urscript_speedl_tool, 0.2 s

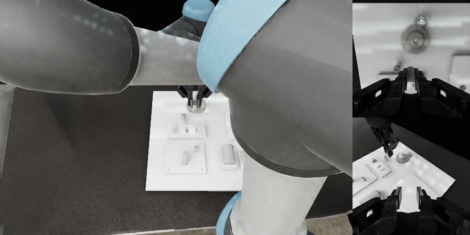R 267 541 585, -52 68 51, 70 0 71, 26. L 54 634 679, 0 100 1, 100 0 0, 12. Camera 717, 0 72 70, 100 0 0

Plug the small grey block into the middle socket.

speedl(in_tool([0.000, 0.000, 0.000, 0.00, 0.00, 0.00]), a=5) # right
rq_move(176) # right
speedl(in_tool([0.000, -0.001, 0.005, 0.00, 0.00, 0.00]), a=5) # left
rq_move(255) # left
